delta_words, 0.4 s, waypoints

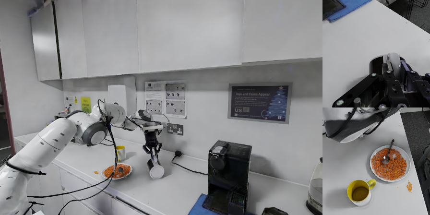R -47 432 918, 20 65 -74, -97 3 -24, 17. Camera 552, 0 14 99, 100 2 0

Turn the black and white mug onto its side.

R left 2 down 5 away 1 tipnear 3 ccw 2 tipleft 1 close 17
